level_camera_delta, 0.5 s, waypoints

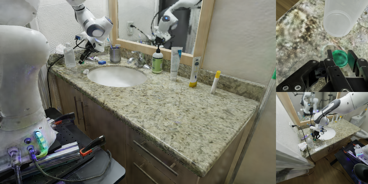R -381 344 1141, -62 78 12, 15 -3 99, 31. Camera 388, 1 45 89, 100 -2 0

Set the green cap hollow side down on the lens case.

R494491445504489451469
